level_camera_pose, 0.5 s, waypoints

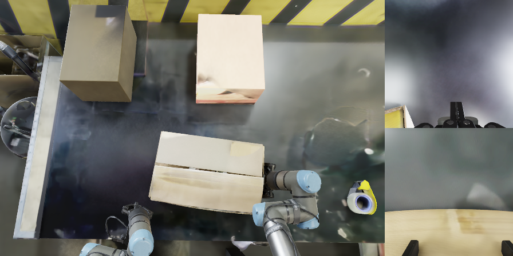R 304 1177 59, -32 95 4, -15 -1 -99, 87. L -233 1160 -46, -28 89 35, -90 -37 22, 0. Camera 1253, 1 97 25, 100 -1 0
R576794265468595504485499401087 L442790238472589535410463522000

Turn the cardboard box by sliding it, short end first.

R552783263468595503487499401088 L433805240465586537412456519000
